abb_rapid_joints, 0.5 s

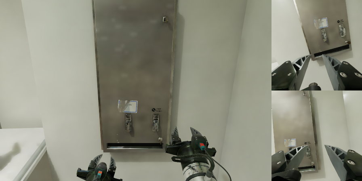R joints -64 -94 76 -114 5 37 -19, 630 -121 235, 98 -1 21, 1 -100 -9, 48. L joints 74 -88 -84 -112 15 33 -6, 645 154 110, 100 -8 4, -6 -96 -26, 32. Camera 84 41 550, 96 0 -30, 0 -100 0
T_ROB_R: MoveAbsJ [-63.5,-94.4,76.3,-114.5,5.2,36.9,-19.1], vmax, fine, tool0;
T_ROB_R: g_MoveTo 48.2;
T_ROB_L: MoveAbsJ [74.1,-88.1,-83.7,-112.0,14.8,33.3,-6.3], vmax, fine, tool0;
T_ROB_L: g_MoveTo 32.3;

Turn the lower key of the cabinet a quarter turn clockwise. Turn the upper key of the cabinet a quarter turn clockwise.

T_ROB_R: MoveAbsJ [-51.8,-94.8,77.6,-107.9,6.1,39.2,-17.0], vmax, fine, tool0;
T_ROB_R: g_MoveTo 46.9;
T_ROB_L: MoveAbsJ [70.4,-93.3,-80.2,-105.3,15.8,32.1,-2.5], vmax, fine, tool0;
T_ROB_L: g_MoveTo 31.8;
